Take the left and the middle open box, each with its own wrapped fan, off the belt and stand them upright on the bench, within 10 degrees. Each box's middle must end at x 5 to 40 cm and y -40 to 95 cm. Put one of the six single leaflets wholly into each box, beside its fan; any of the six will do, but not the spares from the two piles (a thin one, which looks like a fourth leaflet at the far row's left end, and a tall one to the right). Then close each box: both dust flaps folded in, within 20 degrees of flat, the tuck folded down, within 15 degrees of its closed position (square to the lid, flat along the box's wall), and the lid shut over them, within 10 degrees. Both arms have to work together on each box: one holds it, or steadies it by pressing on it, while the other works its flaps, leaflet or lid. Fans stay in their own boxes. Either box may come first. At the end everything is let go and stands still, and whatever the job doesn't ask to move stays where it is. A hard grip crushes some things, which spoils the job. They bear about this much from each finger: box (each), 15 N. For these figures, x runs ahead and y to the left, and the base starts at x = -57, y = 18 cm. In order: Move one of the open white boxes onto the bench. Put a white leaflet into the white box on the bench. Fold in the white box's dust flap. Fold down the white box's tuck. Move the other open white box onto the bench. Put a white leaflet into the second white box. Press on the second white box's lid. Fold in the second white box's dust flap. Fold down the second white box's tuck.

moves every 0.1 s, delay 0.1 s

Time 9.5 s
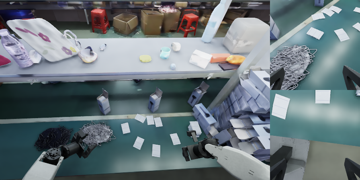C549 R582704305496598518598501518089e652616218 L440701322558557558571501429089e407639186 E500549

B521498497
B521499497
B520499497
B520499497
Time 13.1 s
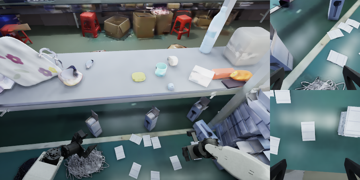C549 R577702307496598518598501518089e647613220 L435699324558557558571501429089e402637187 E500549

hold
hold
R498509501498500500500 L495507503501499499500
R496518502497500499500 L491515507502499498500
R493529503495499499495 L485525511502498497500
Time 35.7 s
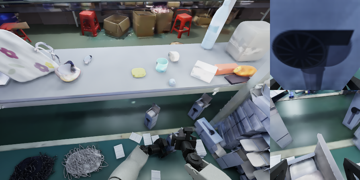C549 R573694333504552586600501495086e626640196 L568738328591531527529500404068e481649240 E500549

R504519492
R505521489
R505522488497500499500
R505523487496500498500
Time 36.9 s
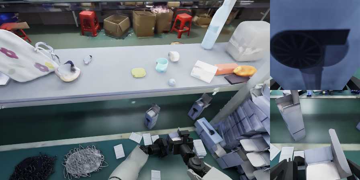C549 R562692326485553584598501517086e632636195 L567738328591531527529500404068e481649240 E500549

R479512492500491500500
R486515495500493500500
R494517498500496500500
R497515500501498499500
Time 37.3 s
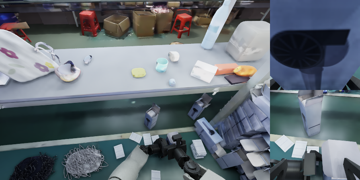C549 R554697322475553581596502528086e632636196 L567738328591531527529500404068e481649240 E500549

R499511501
R499508501
R500501502
R500496502
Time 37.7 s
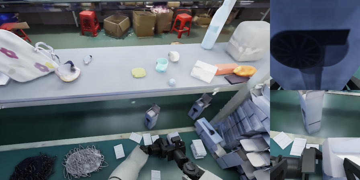C549 R554701322476553581596500529086e631636197 L567738328591531527529500404068e481649240 E500549

R508494504
R515492506
R522496508
R529499512
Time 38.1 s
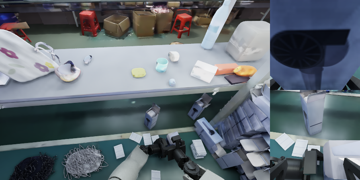C549 R555698323474553581595501530086e632636197 L567738328591531527529500404068e481649240 E500549

R525501510e508496500
R515502505e503499498
R510506503
R508510502
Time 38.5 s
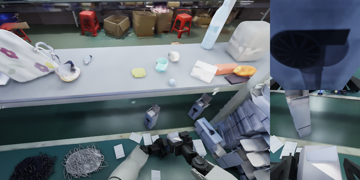C549 R565697328475552582596500529086e636634198 L567738328591531527529500404068e481649240 E500549

R507512502
R506507503
R503506502
R501506502
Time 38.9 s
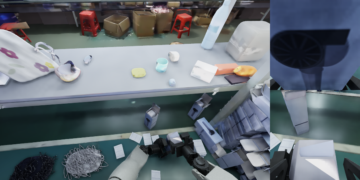C549 R567701328476553581596500529086e636634198 L567738328591531527529500404068e481649240 E500549

R500507502
R500506501500500501495
R498504501500500501495
R499504501500500500495
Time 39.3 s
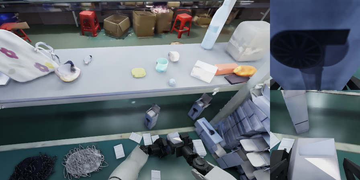C549 R567703328475553581596500529082e635634198 L567738328591531527529500404068e481649240 E500549

R500504502501500500495
R500502502501500500495
R501501501500500500495
R501500501500500500495
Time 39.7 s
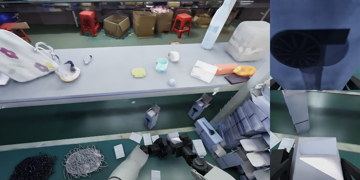C549 R567704328475553581596500529076e635635198 L567738328591531527529500404068e481649240 E500549

R501500502500500500495
R501501502500500500495
R500500501500500500495
R500500501500500500495
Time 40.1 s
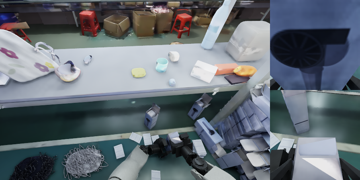C549 R567704328475553581596500529069e635635199 L567738328591531527529500404068e481649240 E500549

R500501500500500500495
R500502500500500500495
R499502499500500500495
R499501499500500500495
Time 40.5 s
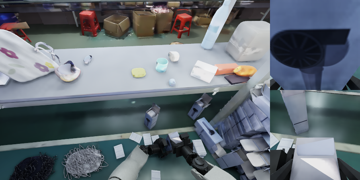C549 R567704328475553581596500529064e635634199 L567738328591531527529500404068e481649240 E500549

R500501499500500500495
R500502500500500500495
R500502500500500500508
hold
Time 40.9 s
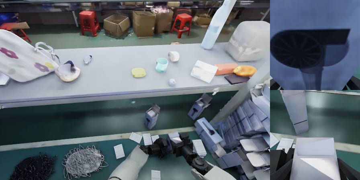C549 R567704328475553581596500529064e635634199 L567738328591531527529500404068e481649240 E500549

hold
hold
R499501500500500500516 L500501500500501500517
R500501500500500500516 L500501500500501500517
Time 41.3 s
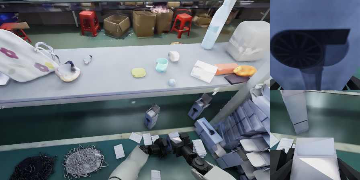C549 R567704328475553581596500529069e635634199 L567738328591531527528500404072e481649240 E500549

R500501500500500500510 L500501500500500500511
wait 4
R501500499 L499501500
R501500498 L498501499
R504494485495500499500 L485495496
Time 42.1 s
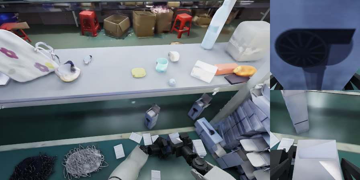C549 R567704328475553581596500530078e636633198 L567738328591531527528500404083e479649239 E500549

R508489473491500497500 L472490493
R507489466488499497500 L460492492500499501506
R509492469488500496500 L455497492499498502506
R505495478491500497500 L465498495
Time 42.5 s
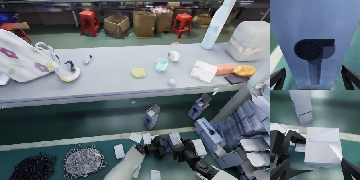C549 R568700316477566572596501529078e640629194 L557733326591531527528500404087e470652232 E500549

R501500483490499497500 L471495505500495500500
R498503484488499496500 L472491514500493500500
R497502489491500497500e495505499 L479489514500494499500e483502494
R494502494491500497500e491509501 L478493518500493500500
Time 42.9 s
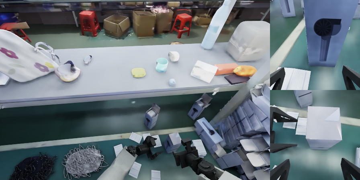C549 R569701310480577561595500531078e642628194 L547729329589530534535500406088e462653227 E500549

R493507493489501497500 L471497526500490501500
R491506494489500497500 L473497526500490501500
R491505495489500497500 L474499527500489500500
R491506494489500497500 L475500527500489500500
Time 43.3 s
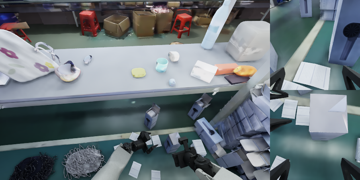C549 R567703307486587548596499530078e638631196 L537727339583531546548500412088e459653227 E500549

R490506494489500498500e498506519 L477502527500490500500
R490507494489501498500e501504523 L476506527500490500500
R494506497489500496500 L475507529500489500500
R500505501491501495500 L477506530500489500500
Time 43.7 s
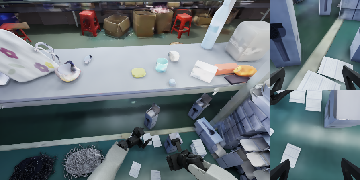C549 R562706301489594532595501530078e635635201 L525730349575532558561500421088e459653230 E500549

R490512494489503497500e490510519 L483505526500491499500
R477518486487506499500e489510524 L486504522500492499500
R475520486489508499500 L492502514500495500500
R479520494494513499500 L499500505
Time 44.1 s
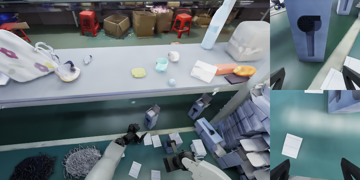C549 R557712297495599516597501522078e628639205 L519731357568532566569500428088e461651234 E500549

R483514493495508500500e464520483
R482515485494505501500e468506485
R480516482494507500500e456499481 L501498501e511478515
R478519481493511499500 L501495502
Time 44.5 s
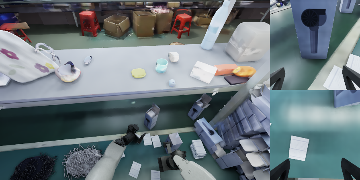C549 R552719294497599512599502513078e614645201 L518734356568532566569500428088e463650236 E500549

R477518482492512499500e438497476 L503494503
R470523480492512501495e434502477 L503494502
R471527480492511500495e437506480
R477524482493509500500e449505485 L498505497
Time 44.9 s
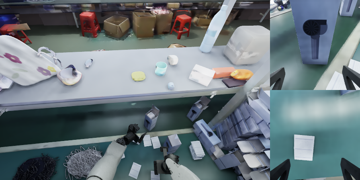C549 R538731290499600506600501497074e587650194 L513735360570531565568501427088e456649242 E500549

R484521487494506500500e464503493 L499506496
R490517493496503500500 L500504497
R498513499
R501510502500502499500
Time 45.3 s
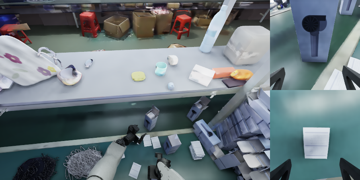C549 R532739285499600500600501491074e576651191 L512738358569532564568500427088e457649242 E500549

R500508502
R500504500e511498509
R501503500e515498510
R505504502
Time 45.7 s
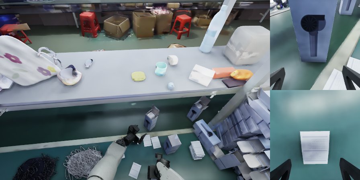C549 R531742285498600500599502489074e576652193 L513738358570532564568500427088e457649242 E500549

R507506504
R505507503
R502504502e510498509
R502501501e510498508
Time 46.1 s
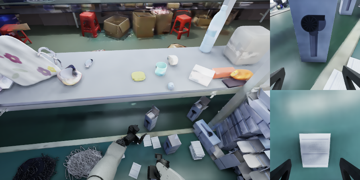C549 R532745286499600500599501489074e579652195 L512738358570532564568500427088e457649242 E500549

R504499502
R504499502
R503499501
R502499501
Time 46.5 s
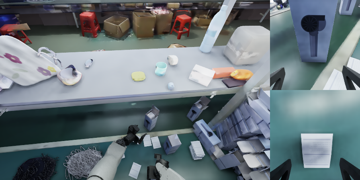C549 R532745286499600500599501490074e581652197 L512738358570532564568500427088e458648244 E500549

R502498500
R501498500
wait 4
R501500501 L504501504501501500500
R501502501 L508503508
R500505501 L518505518500502499500
R500507502e508498512 L527504525
R500507503e511508510 L532503529500502499500e551463575
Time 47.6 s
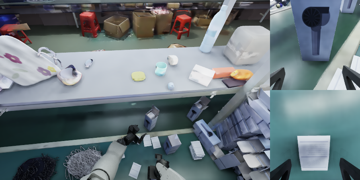C549 R533747286500600501599500489074e582652198 L514742361570532564567500426088e464644254 E500549

R502506505 L533502529e541479558
R502508504 L531502525500502499500e529493539
R499512501499499501495 L527502518500502499495e517504521
R497513497498499501495 L518505512500501499495
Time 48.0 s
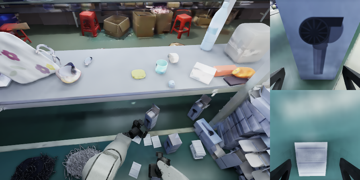C549 R540744290500600501599500489072e587652200 L530736373572530562565501424087e479635271 E500549

R494511497e479518488 L511510506
R490508495 L504511501
R490507496 L502508502
R496506499 L504506503
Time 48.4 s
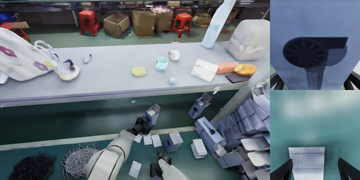C549 R542744286501600500599499489069e586655194 L535736370572530562565500424083e483635269 E500549

R497504499 L503504503
R497507498 L501503502500500501495
R496508498 L501502500500500500495
R497505500 L500502500500500500495
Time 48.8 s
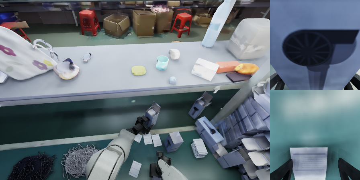C549 R546743289500600499599500490069e590653197 L539733375572531562565500424078e488633272 E500549

R498505500e512501508 L500503499500500500495
R498505500e515501510 L500502500500500500495
R500504502501499500495 L499502500500500500495
R505503503501500499495 L500500501500500500495
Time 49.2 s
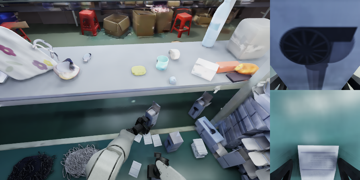C549 R543743289498600500600502491068e592652199 L539734374572531562565500424072e488633272 E500549

R502502501500500500495 L501500501500500500495
R499502500500500500495e505501504 L500501500500500500495
R499502500500500500495e505501504 L499502500500500500495
R502501501500500500495 L499502500500500500495
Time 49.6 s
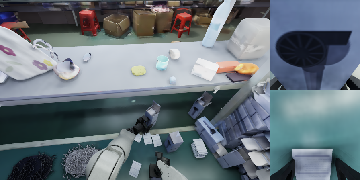C549 R545744289499600500599501490060e593652199 L540734374572531562565500424068e488633272 E500549

R499501500500500500495 L500501500501500500495
R498502499500500500495 L500501501500500500508
R499502499
hold
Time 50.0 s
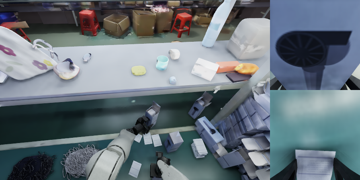C549 R545744289500600500599500490054e594652200 L539734374572531562565500424067e488633272 E500549

L499502500
L499502500
R499502500500500500495
R499502500500500500495
R500501500500500500495
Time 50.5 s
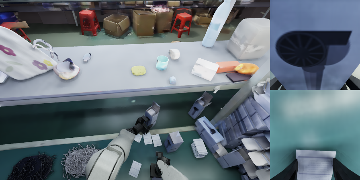C549 R545744289500600501599500490052e594652200 L539734374572531562565500424067e488633272 E500549

R500501500500500500495
R500502500500500500495
R500502500500500500508
hold
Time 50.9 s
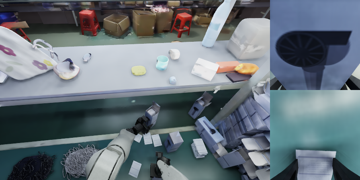C549 R545744289500600500599500490052e594652199 L539734374572531562565500424067e488633272 E500549

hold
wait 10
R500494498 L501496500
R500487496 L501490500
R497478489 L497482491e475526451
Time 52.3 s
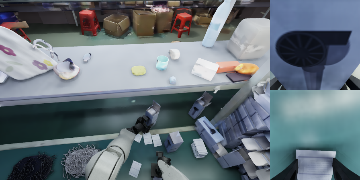C549 R549741291502600501599498489052e592651197 L541732376572531562565499424067e485636267 E500549

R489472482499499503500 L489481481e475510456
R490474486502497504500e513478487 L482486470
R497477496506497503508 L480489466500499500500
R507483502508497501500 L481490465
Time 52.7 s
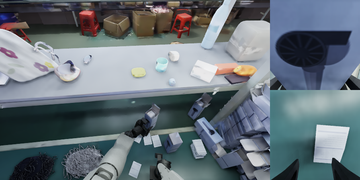C549 R538736284495600504600505495050e587652190 L531732365571532563567500425067e475646249 E500549

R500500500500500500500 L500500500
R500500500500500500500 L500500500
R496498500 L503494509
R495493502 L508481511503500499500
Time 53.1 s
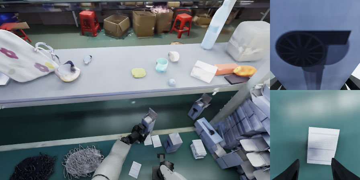C549 R540736285496600507600505495049e591651189 L528735360570534563567499426068e471649241 E500549

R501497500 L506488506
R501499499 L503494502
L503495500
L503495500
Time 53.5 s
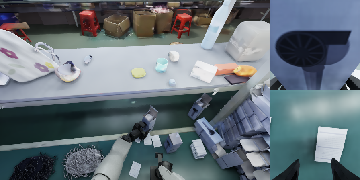C549 R539735285495600508600505496049e591651189 L528733361570533564568500426068e471649241 E500549

R504500502499501500514 L503495501
R507501503498503499500 L502496501
R510503505497504499513 L502496501
R509503504497503499506e505500510 L501496501
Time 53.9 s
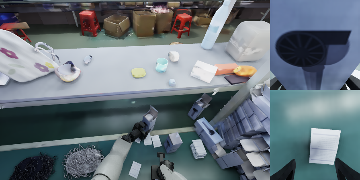C549 R544737286498600506600502492063e591651190 L529733361570533564568500426068e471649241 E500549

R505501504498503500500e503500509 L501497500
R507500507499502499500 L501498500
R507501505498502499500
R504500502e486500498
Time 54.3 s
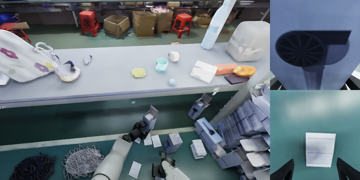C549 R547738288499600503599501489065e589652192 L529732361570532564567500426068e471649241 E500549

R499499501499502500508
R499501499498502500508
R499502499498502500505
hold
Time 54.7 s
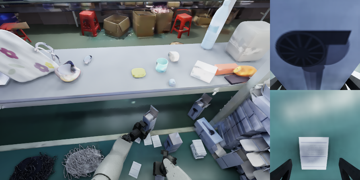C549 R547739289499600501599501485072e585653191 L529732361570532564567500426068e471649241 E500549

hold
R500498499
R500498500
R500498500 L500498500
R500498500
R500498500
R500498500
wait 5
R500502500
R500506500
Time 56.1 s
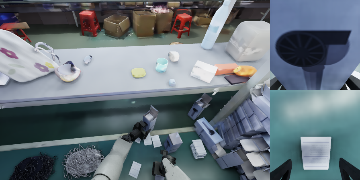C549 R547739289499600501599501485072e584653191 L529732361570532564567500426068e471649241 E500549

R500511500500500500496
R500512501e515499510
R502511502e517498511
R504508502
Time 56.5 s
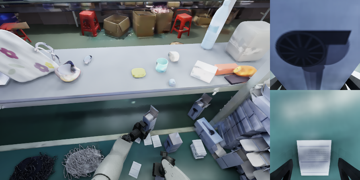C549 R546744287499600500599501486069e586653193 L529732361570532564567500426068e471649241 E500549

R505507503
R500504502
R500504502e511498508
R500504501e514498509
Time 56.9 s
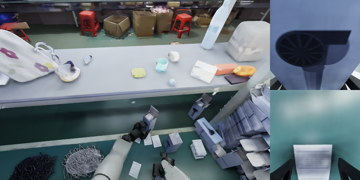C549 R547747288499600501599501485069e589653196 L529732361570532564567500426068e471649241 E500549

R504502502
R503502502
R500502502
R500501502500500500495e510498508
